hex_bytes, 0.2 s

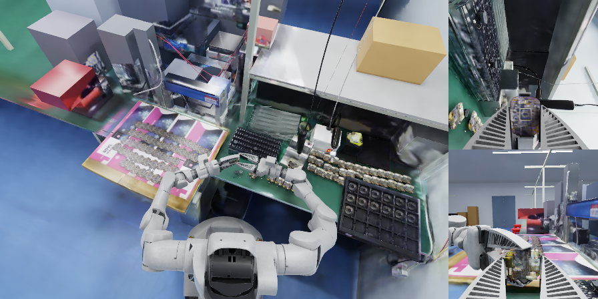R 106 1156 727, -93 3 36, 36 1 93, 53. L 92 1157 728, 93 -2 38, -3 -100 1, 44. Camera 1332, 2 82 57, 100 -2 0

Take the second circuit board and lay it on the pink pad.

800800800800800800AE1800800800800800800B88
